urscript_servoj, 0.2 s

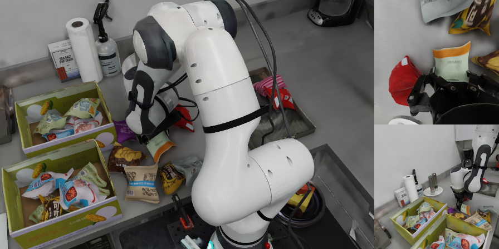R joints 4 46 -1 -120 -25 162 17, 520 38 16, -5 -13 -99, -20 97 -12, 77. Camera -301 267 1103, 59 -25 -76, -40 -92 -1
servoj([0.0773, 0.7971, -0.0148, -2.1010, -0.4370, 2.8203, 0.2943])
rq_move(32)

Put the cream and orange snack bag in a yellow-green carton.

servoj([0.0594, 0.6863, 0.0084, -2.1609, -0.4255, 2.7633, 0.2749])
rq_move(33)
